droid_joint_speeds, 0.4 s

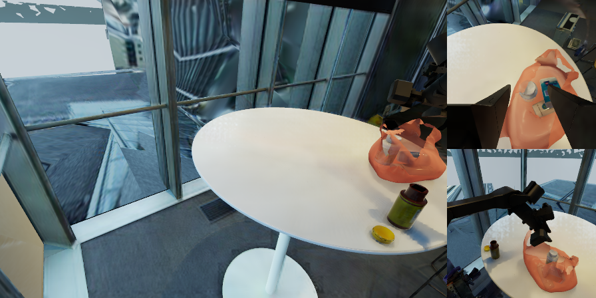R joints -17 125 128 -53 22 32, 517 -226 199, 47 -54 -70, -82 -57 -11, 51. Camera 293 563 395, 73 -46 -49, -52 -86 4

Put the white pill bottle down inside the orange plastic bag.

[0.06, -0.21, 0.09, -0.16, -0.09, -0.50, 0.41]
